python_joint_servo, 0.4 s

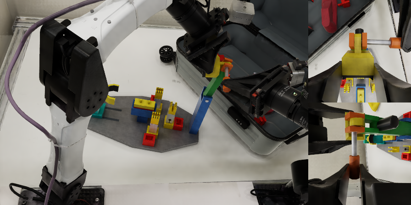R joints 74 40 43 -23 41 89, 153 -67 291, 83 51 -25, -7 -34 -94, 16. L joints -43 103 116 -70 42 46, 229 -38 293, -16 -76 -63, -98 20 0, 46. Camera -252 190 710, 63 -15 -76, -8 -99 13
right.servo_j([1.287, 0.701, 0.759, -0.401, 0.714, 1.555])
right.gripper.move(0.016)
left.servo_j([-0.753, 1.805, 2.017, -1.221, 0.725, 0.800])
left.gripper.move(0.046)

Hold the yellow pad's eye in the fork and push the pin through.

right.servo_j([1.161, 0.730, 0.728, -0.311, 0.689, 1.502])
right.gripper.move(0.000)
left.gripper.move(0.001)
